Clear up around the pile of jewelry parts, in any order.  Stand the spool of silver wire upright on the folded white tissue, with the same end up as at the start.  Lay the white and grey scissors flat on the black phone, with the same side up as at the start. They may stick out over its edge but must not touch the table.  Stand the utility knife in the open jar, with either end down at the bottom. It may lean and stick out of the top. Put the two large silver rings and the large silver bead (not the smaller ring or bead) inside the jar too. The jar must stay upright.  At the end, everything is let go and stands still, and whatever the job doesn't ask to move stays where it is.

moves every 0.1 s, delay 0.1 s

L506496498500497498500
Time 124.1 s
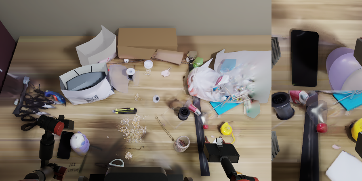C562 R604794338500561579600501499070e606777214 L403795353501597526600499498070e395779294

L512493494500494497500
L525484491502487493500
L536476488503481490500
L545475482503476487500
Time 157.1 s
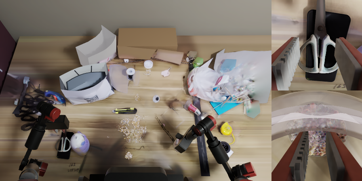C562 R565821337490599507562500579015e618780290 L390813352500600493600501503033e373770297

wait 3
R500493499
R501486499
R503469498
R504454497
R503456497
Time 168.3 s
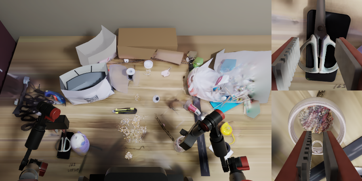C562 R568799335490599508562500579010e611776299 L390813352500600493600501503033e373770297

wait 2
R499506501
R499513501
R499524501
R498532502
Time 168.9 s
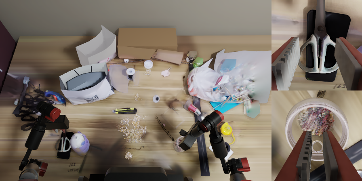C562 R567803336490599508561500579010e612778297 L390813352500600493600501503033e373770297

R497535502
R497535502
R498526501
R499517500
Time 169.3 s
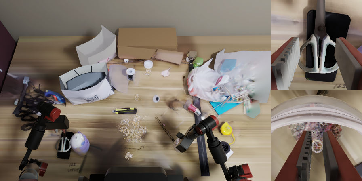C562 R566817337490599508561500579010e614781289 L390813352500600493600501503033e373770297

R500509500499500500505
R500503500499500500505
hold
hold
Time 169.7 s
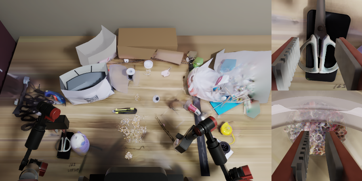C562 R566821337490599507562501579014e614782288 L390813352500600493600501503033e373770297

hold
hold
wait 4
R501493499
R502485499
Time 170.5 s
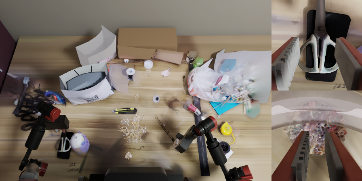C562 R566820337490599507562501579014e614781288 L390813352500600493600501503033e373770297

R503468498
R504455497
R502455498
R501461499
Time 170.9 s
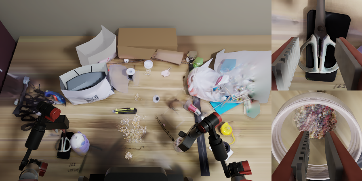C562 R567806336490599507561500579014e612778295 L390813352500600493600501503033e373770297

R489478505501500501500
R478494510502500502500
R464507516503500503500
R454514522503500504500
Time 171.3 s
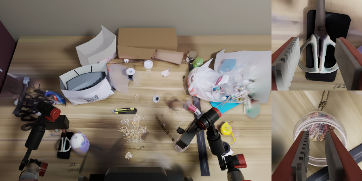C562 R561799338488599509561500579014e606776302 L390813352500600493600501503033e373770297

R448517523503500505500
R446518524504500505500
R446518525504500505509
R446519525503500504509
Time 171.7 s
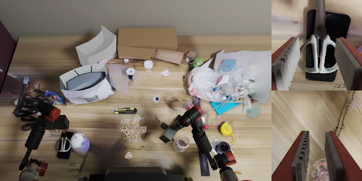C562 R539807349481597514561500579017e595776302 L390813352500600493600501503033e373770297

R446518524503500504511
R445518524504499505507
R446518524504499505509
R446518525504500504506
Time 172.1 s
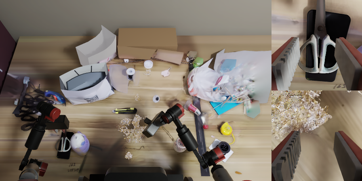C562 R516815359474595519562501579032e582774304 L390813352500600493600501503033e373770297

R445518525504500504500
R446517524503500505500
R451517521503500504500
R455515520503500504500
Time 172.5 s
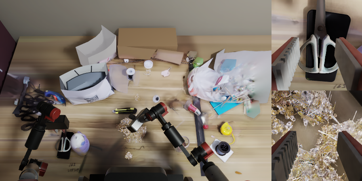C562 R493823370468592524562501579036e568768306 L390813352500600493600501503033e373770297

R469510514502500503500
R482506508
R490502503
R497500501
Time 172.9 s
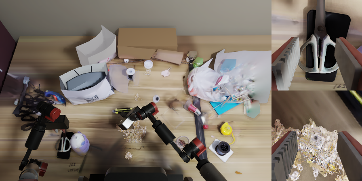C562 R481827375466590526562500579036e559761308 L390813352500600493600501503033e373770297

hold
hold
hold
R498503501
R496507503
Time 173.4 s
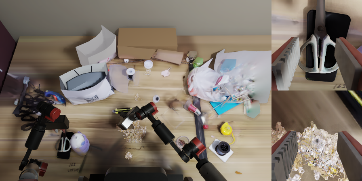C562 R481827376466590526562500579036e558760308 L390813352500600493600501503033e373770297

R496509502500500500481
R498509501500500500481
R500505500500500500489
hold
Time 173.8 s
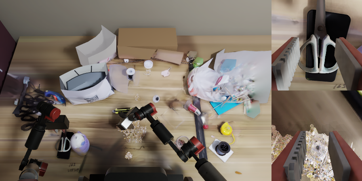C562 R479831376466590526562500579020e557759308 L390813352500600493600501503033e373770297

hold
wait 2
R500502499
R501502499
R501502499
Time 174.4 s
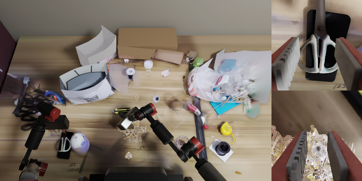C562 R479831376465590526562501579018e557759308 L390813352500600493600501503033e373770297

R501502500
R500502500
R500503500
R500503500
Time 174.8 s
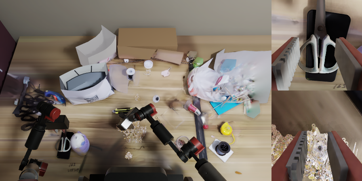C562 R479831376465590527562501579018e557759308 L390813352500600493600501503033e373770297

R500500500
R500500500
hold
R500500500
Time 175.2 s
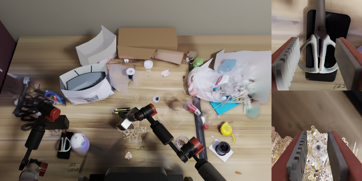C562 R479832376465590527562500579018e557759308 L390813352500600493600501503033e373770297

R501499499
R501499499
R500500500
hold
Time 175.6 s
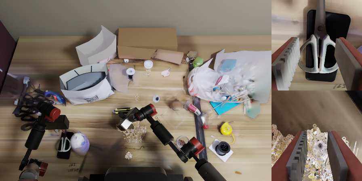C562 R479832376465590526561501579018e557759308 L390813352500600493600501503033e373770297

R500500500500500500489
R500500500500499501489
hold
hold
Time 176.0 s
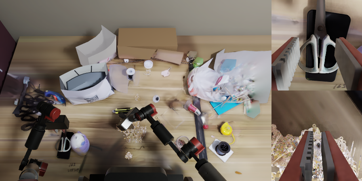C562 R479832376465590526561501579007e557759308 L390813352500600493600501503033e373770297

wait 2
R500491500
R501484499
R515480493499500499500
R527476488498500497500
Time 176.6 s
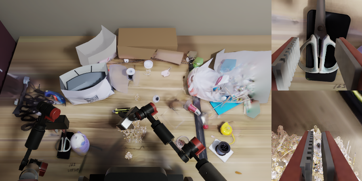C562 R480827375464590526560501580007e559761308 L390813352500600493600501503033e373770297

R542475482497501496500
R551474478497501496500
R556475475496500495500e528519492
R556475475496500495500e525515493
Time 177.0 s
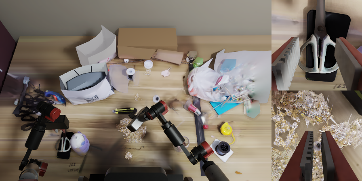C562 R498815367470593522561501579007e571768307 L390813352500600493600501503033e373770297

R555479475496500495500
R556480474497500495500
R558484474497500495500
R559487473496500495500
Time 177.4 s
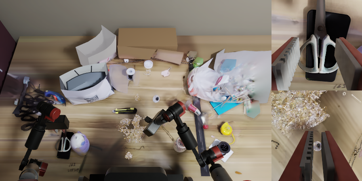C562 R523806356477596517561500579007e583773305 L390813352500600493600501503033e373770297

R558489473496501495500
R559490472496500496500
R560491473496500495500
R558489474497500495500
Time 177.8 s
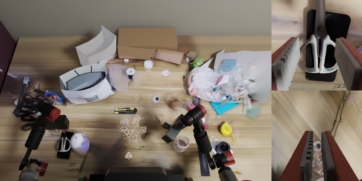C562 R548801344484598512562501579007e596776302 L390813352500600493600501503033e373770297

R547490479497500496500
R536492483497500497500
R520501490
R509510496
